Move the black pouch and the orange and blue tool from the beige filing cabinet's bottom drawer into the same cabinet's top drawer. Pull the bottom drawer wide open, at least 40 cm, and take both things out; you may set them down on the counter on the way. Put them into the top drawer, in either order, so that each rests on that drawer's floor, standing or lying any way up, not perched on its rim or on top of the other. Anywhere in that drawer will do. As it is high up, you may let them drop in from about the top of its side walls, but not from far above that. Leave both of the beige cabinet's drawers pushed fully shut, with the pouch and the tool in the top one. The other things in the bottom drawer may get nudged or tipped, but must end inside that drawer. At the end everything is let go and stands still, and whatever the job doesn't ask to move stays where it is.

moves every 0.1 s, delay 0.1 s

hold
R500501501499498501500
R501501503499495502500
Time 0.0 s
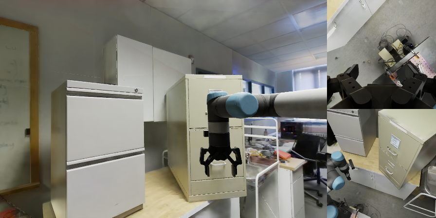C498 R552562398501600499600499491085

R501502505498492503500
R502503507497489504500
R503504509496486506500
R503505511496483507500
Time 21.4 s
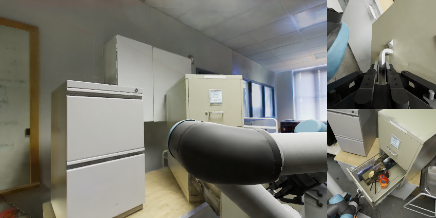C498 R595581401439567543488439578012

R503499500500500499518
R503499500500500499518
R503498500500500499518
R503498500500500499517
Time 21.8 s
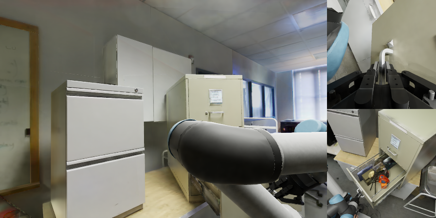C498 R596581401439567543488439578028

R502498500
R501499500
hold
hold
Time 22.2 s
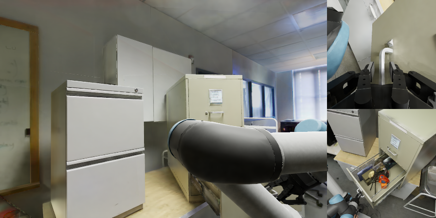C498 R596581401440567543487439578030

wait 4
R503496497
R507492494
R507492495
R509489493
R511488492
R509490493
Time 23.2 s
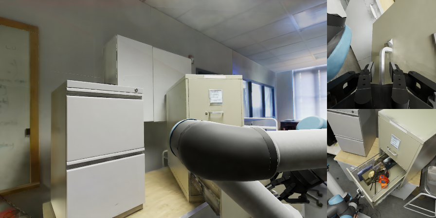C498 R598578400440567543487439578030

R510489493500500500540
R511487492500500500540
R513486491500500500540
R512486491500500500540
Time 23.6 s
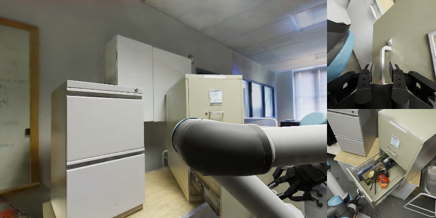C498 R600576398440568543487439578038

R509490493501500500540
R506493496501500501534
R504496498500500501520
R502498499500500501515
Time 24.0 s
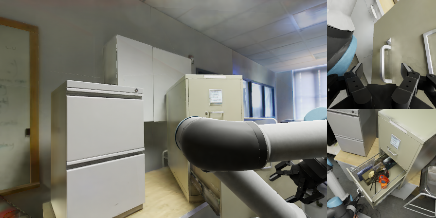C498 R602573396440567543487438578074

R501499499500500501511
hold
hold
hold
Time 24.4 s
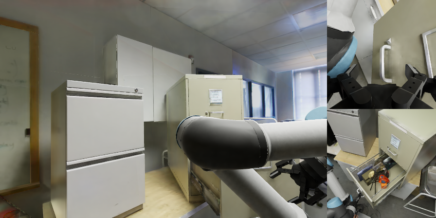C498 R603573396440567543487438578085

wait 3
R500500499499500499500
R500499496496499498500
R501497492492498497500
R503494486486497494500
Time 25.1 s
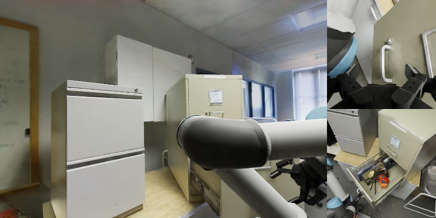C498 R603573396440568542487440579085

R505490480481496492500
R510486476476496489500
R515481473472497485500
R521476472470498480500
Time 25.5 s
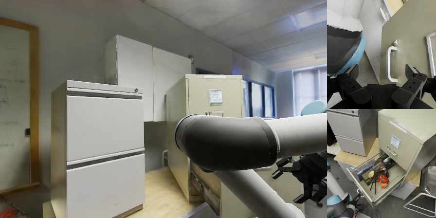C498 R604570391444578528481455587085

R528469473469500475500
R535462476470503471500
R540454480472506467500
R544446486476509463500
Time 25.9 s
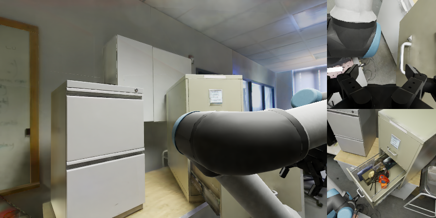C498 R611563384462592506475484595085

R546438493480511461500
R546432499486513459500
R544428505491515459500
R540426510496515461500
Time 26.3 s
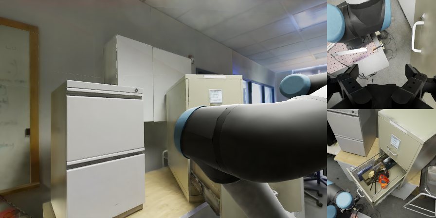C498 R622548382493599492482507598085

R535427513501515463500
R529431515504514467500
R523438514506512472500
R517448513507510477500
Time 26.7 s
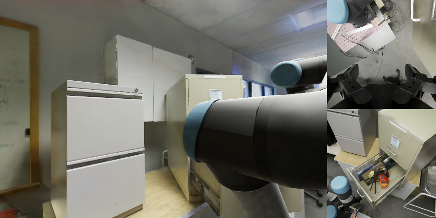C498 R630532385522597491497510599085

R512461510506507484500
R507474507504505489500
R504485504503503494500
R501492502502501497500
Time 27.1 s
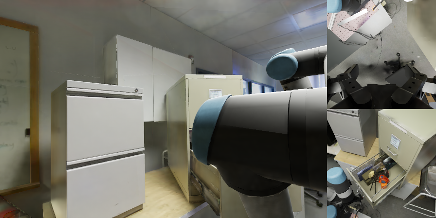C498 R633523387534594493504506600085

R500496501
R500498501
hold
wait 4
R499500501500501500500
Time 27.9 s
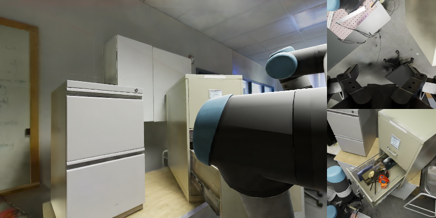C498 R633522387535594494505504600085

R499500503501503501500
R498500506502507501500
R497500509504511502500
R496500513506515503500
R495500517508519505500
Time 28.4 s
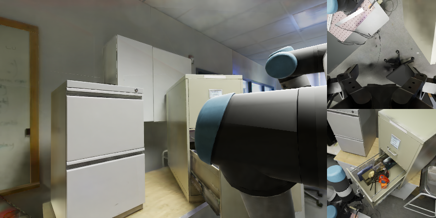C498 R633521389534594495511502599085

R494500521509523506500
R493500525510527507500
R491500528511530507500
R490500530511533508500
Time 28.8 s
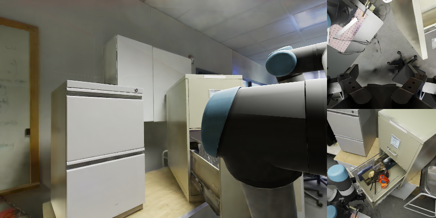C498 R631521394528596497530494595085

R489500532511535509500
R488499533510537510500
R487499534509538510500
R486499534508539510500
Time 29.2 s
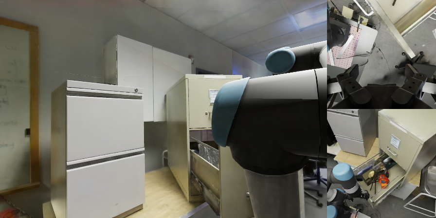C498 R629520401521598499557489581085

R485500534507539510500
R485500534506539510500
R484501533505538510500
R485501531504537510500
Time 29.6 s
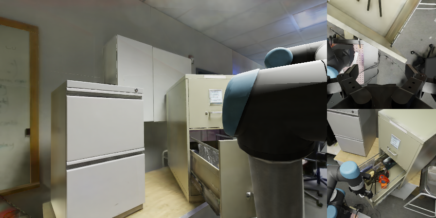C498 R625520409512599500581490558085

R485501529503534509500
R486501526502532509500
R487501523501528508500
R489501520501524507500
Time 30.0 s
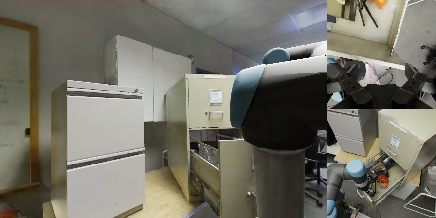C498 R622520416505600500594495533085

R491501516500519505500
R494501511500514504500
R496501507499509503500
R498502504499505502500
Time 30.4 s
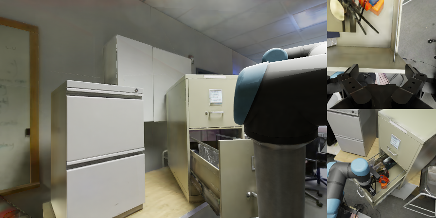C498 R620520420501600501598499518085

R499502502
R499502501
hold
hold
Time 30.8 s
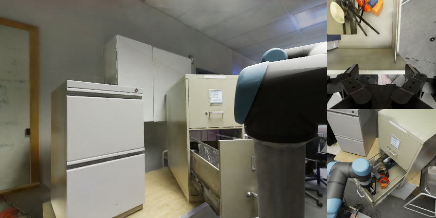C498 R619520420500600500599500516085

hold
hold
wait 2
R500506500500500500460
R500511500500500500460
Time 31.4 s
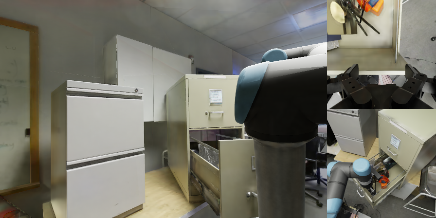C498 R619520420500600500599500516085

R501517500500500500460
R500517500
R500519500501500500460
R500521499501500499460
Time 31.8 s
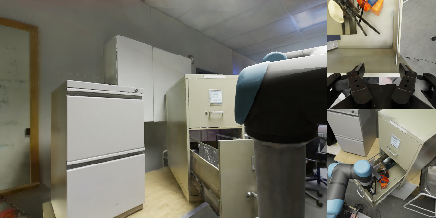C498 R619524420500600499599501516049

R500522499501500499460
R500521499500500499460
R500520499500500500460
R501515496500500500471
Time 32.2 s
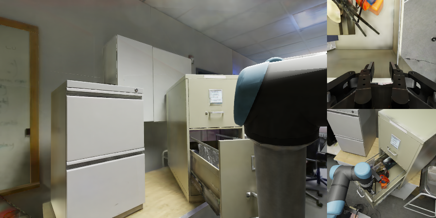C498 R619529420500600500599500516016

R501510492500500500484
R502506490500500500493
R502503489
R502501489
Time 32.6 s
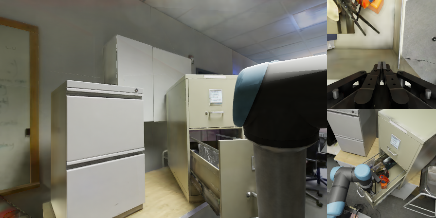C498 R619531419500600500599500516001

R502501489
R502501490
R502501490
R502501488
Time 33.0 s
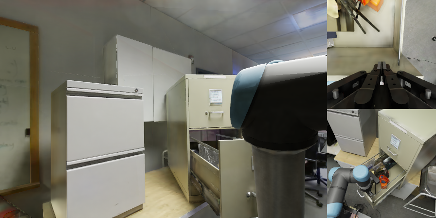C498 R620531417500600500599500516001

R502501485
R503501481
R504501478
R504501477
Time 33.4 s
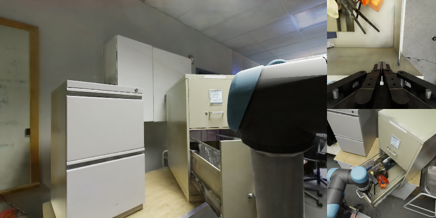C498 R620531414500600500599500516001

R504501476
R504501475
R504501474
R504501479
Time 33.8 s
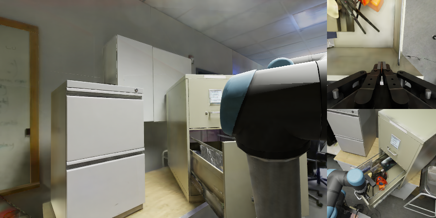C498 R621531409500600500599500516001

R504501479
R504501478
R504501480
R503501482
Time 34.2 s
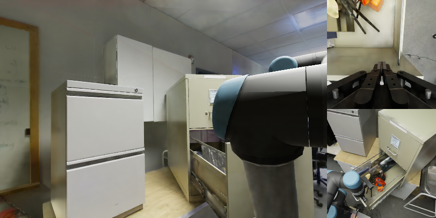C498 R622531404499600500599501516001

R503501486
R502501491
R501501500
R499501507
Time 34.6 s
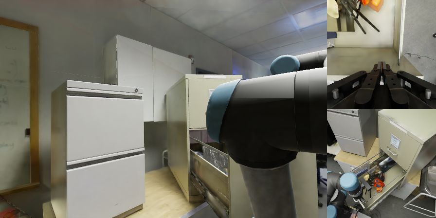C498 R622531402499600500599501516001

R499501508
R499494509500500499540
R500488507500500499540
R500482507500500499540
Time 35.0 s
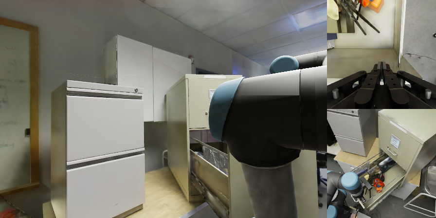C498 R622531404500600500599500516001

R500479506500500500540
R500481505500500500540
R500480503500500500540
R500479503500500500540
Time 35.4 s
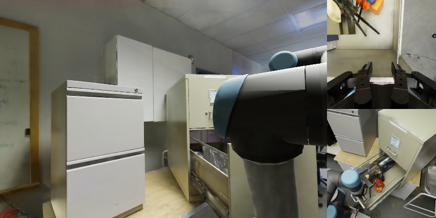C498 R622526405500600500599500516041

R500478502500500500540
R500477502500500500540
R500481502500500500529
R500486501500500500515
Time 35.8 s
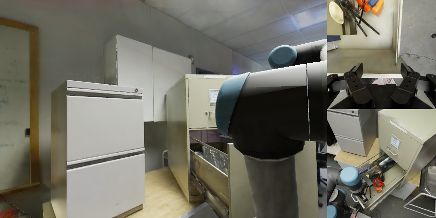C498 R622521406500600500599500516079

R500491501500500500506
R500495500
R500498500
hold
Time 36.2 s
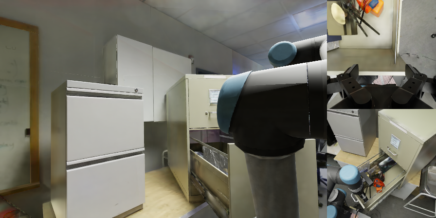C498 R622519406500600500599500516085

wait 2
R501500504499497499500
R504503515496488496500
R506506532492475493500
R506512554488461489500
R500517576484448485500
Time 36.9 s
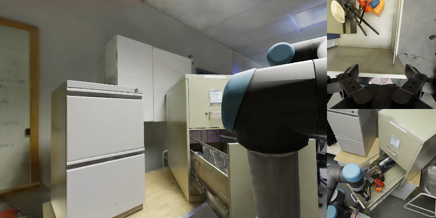C498 R623520410503600496596498528085

R489523596481439482500
R474528608480435480500
R460531611481436480500
R452531601483443481500
